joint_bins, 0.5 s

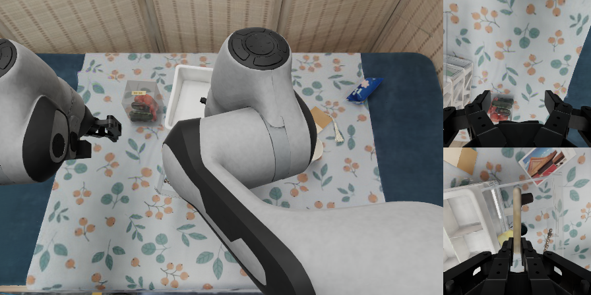R joints 17 -3 7 -130 11 133 82, 477 -6 250, 4 16 -99, -94 34 1, 10. L joints 16 -6 -16 -137 -3 140 134, 515 258 230, 14 0 -99, -7 100 -1, 72. Camera 223 -18 858, 39 1 -92, -1 -100 -1

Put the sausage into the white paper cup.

125 109 96 111 191 138 54 0 123 118 121 113 124 145 124 216
